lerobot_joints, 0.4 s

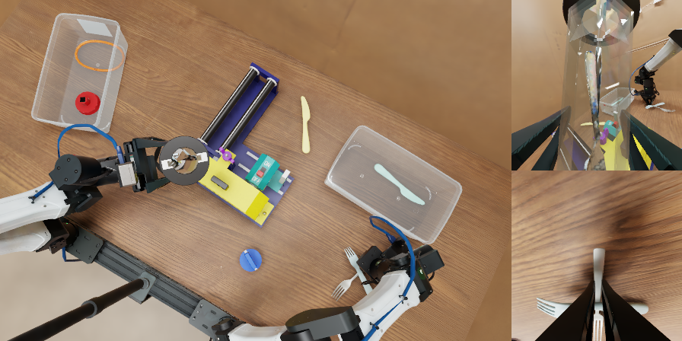R joints -36 126 93 -57 -1 -20, 326 -500 13, -3 2 -100, -30 -95 -1, 10. L joints -25 72 25 62 28 12, 307 21 293, 59 -79 18, -74 -61 -27, 65. Camera 271 -180 959, 14 8 -99, 49 -87 0
{"right_j1.pos": -36.1, "right_j2.pos": 126.3, "right_j3.pos": 92.9, "right_j4.pos": -56.9, "right_j5.pos": -0.6, "right_j6.pos": -19.9, "right_grip.pos": 10, "left_j1.pos": -24.6, "left_j2.pos": 72.3, "left_j3.pos": 25.4, "left_j4.pos": 62.1, "left_j5.pos": 28.3, "left_j6.pos": 11.5, "left_grip.pos": 69}

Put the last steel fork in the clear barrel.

{"right_j1.pos": -34.8, "right_j2.pos": 123.6, "right_j3.pos": 96.1, "right_j4.pos": -61.4, "right_j5.pos": -0.7, "right_j6.pos": -19.0, "right_grip.pos": 0, "left_j1.pos": -24.6, "left_j2.pos": 72.3, "left_j3.pos": 25.4, "left_j4.pos": 62.1, "left_j5.pos": 28.3, "left_j6.pos": 11.5, "left_grip.pos": 26}
